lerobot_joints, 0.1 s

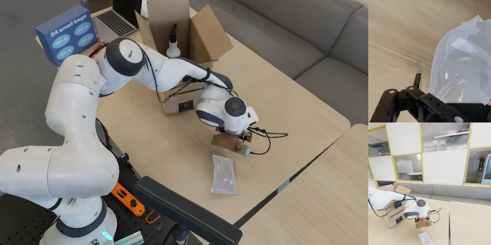R joints -136 -79 131 -98 109 136 -88, 657 -19 16, 31 12 -94, -38 92 0, 88. Camera -40 -424 1098, 44 44 -78, 72 -70 1
{"j1.pos": -135.5, "j2.pos": -78.9, "j3.pos": 131.0, "j4.pos": -97.7, "j5.pos": 109.3, "j6.pos": 136.2, "j7.pos": -88.0, "grip.pos": 99}

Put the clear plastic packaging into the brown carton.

{"j1.pos": -136.3, "j2.pos": -79.1, "j3.pos": 131.4, "j4.pos": -96.5, "j5.pos": 108.7, "j6.pos": 137.1, "j7.pos": -86.5, "grip.pos": 55}
